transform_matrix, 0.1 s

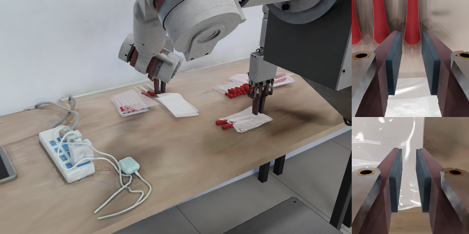R 315 -119 29, -1 1 -100, -2 -100 -1, 12. L 622 67 23, 8 1 -100, 0 -100 -1, 18. Camera -372 612 569, 74 -45 -50, -53 -85 -1
right matrix: 1.000 -0.024 -0.008 0.315 -0.023 -1.000 0.012 -0.119 -0.009 -0.012 -1.000 0.029; gripper: 0.012
left matrix: 0.996 -0.005 0.084 0.622 -0.006 -1.000 0.009 0.067 0.084 -0.010 -0.996 0.023; gripper: 0.018

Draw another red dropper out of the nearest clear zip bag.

right matrix: 1.000 -0.025 -0.010 0.315 -0.024 -1.000 0.010 -0.119 -0.010 -0.010 -1.000 0.029
left matrix: 0.997 -0.002 0.080 0.622 -0.003 -1.000 0.008 0.066 0.080 -0.008 -0.997 0.033; gripper: 0.023
